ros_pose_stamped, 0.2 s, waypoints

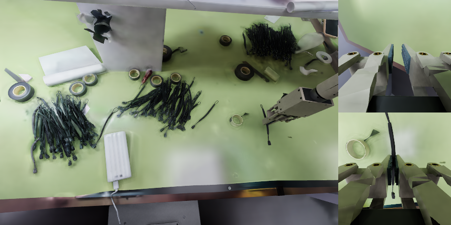R 513 -405 69, 1 2 -100, -19 -98 -3, 4. L 505 501 132, -23 52 -82, 3 -84 -54, 14. Base. Head -8 65. Camera 344 -4 566, 40 -11 -91, -7 -99 8
right_pose: {position: {x: 0.5132, y: -0.4049, z: 0.0688}, orientation: {x: -0.995, y: 0.094, z: -0.003, w: 0.013}}
right_gripper: {position: 0.0040}
left_pose: {position: {x: 0.5046, y: 0.5010, z: 0.1324}, orientation: {x: -0.954, y: -0.047, z: 0.106, w: 0.277}}
left_gripper: {position: 0.0139}
base: {forward: 0.0000, left: 0.0000, turn_left: 0.000}
head: {pan: -0.138, tilt: 1.132}

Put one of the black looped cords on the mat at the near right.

right_pose: {position: {x: 0.5257, y: -0.5331, z: 0.0418}, orientation: {x: -0.999, y: 0.039, z: 0.002, w: 0.000}}
right_gripper: {position: 0.0000}
left_pose: {position: {x: 0.5047, y: 0.5010, z: 0.1329}, orientation: {x: -0.954, y: -0.047, z: 0.107, w: 0.277}}
left_gripper: {position: 0.0127}
base: {forward: 0.0000, left: 0.0000, turn_left: -0.003}
head: {pan: -0.137, tilt: 1.127}
